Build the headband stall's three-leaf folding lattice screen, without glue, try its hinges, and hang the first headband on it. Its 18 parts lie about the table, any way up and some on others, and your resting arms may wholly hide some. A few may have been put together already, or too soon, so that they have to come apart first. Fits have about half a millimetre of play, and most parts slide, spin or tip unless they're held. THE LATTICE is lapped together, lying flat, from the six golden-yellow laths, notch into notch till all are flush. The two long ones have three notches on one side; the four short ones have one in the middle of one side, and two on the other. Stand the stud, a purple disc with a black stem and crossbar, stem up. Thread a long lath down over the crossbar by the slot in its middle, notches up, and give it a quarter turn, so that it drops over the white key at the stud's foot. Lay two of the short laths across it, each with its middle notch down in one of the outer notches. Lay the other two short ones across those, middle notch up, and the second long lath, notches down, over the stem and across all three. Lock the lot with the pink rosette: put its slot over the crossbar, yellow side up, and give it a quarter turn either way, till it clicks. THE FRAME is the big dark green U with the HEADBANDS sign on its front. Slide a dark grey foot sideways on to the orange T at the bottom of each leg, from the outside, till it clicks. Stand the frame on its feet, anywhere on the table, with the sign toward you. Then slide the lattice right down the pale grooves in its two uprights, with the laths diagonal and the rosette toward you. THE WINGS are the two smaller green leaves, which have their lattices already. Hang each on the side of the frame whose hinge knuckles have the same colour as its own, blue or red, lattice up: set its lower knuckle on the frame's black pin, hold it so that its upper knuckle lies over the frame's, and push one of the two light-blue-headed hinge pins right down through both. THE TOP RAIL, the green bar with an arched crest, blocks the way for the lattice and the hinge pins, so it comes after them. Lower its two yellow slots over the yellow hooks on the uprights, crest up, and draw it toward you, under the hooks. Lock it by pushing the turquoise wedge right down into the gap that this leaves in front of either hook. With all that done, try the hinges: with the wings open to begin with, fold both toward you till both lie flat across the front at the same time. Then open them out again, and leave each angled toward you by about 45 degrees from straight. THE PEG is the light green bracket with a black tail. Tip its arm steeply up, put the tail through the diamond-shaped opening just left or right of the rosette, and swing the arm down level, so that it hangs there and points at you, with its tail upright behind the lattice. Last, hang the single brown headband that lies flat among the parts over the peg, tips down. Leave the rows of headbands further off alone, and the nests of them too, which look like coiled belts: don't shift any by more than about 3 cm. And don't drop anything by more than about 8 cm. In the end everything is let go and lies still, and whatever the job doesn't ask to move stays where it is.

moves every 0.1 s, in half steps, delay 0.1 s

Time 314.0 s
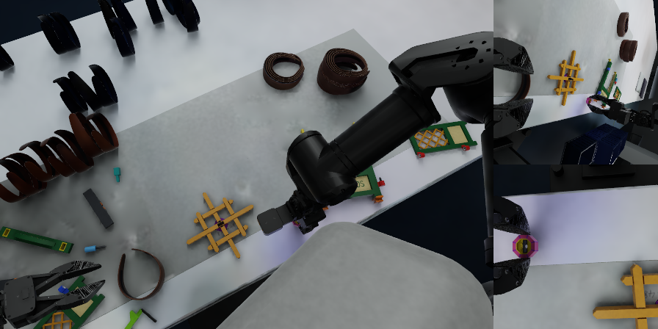C568 R535714293500600500458500591031e581588315 L417680255584541537549477416034e406616168

R477484500500518500490
R471482502500518500490
R469482504500518500490
R478486503500512500490
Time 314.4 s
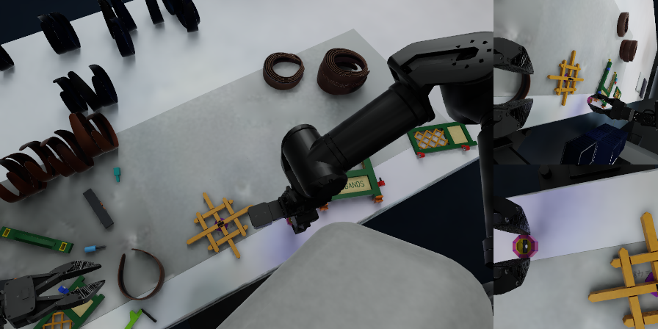C568 R531711292500600499470501595031e580588316 L417680255584541537549477416034e406616168

R478488503502514501490
R477488500500518500490
R470488500500520500490
R470488502502518501490
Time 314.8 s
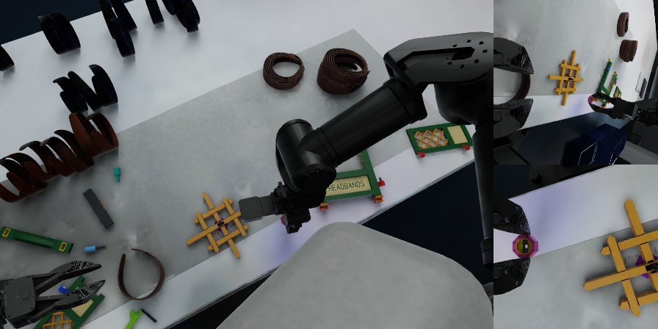C568 R526709292500600500482501598031e578589316 L417680255584541537549477416034e406616168

R468490499499518502490
R468492501499522502490
R467492503502522501490
R472494500500518500490
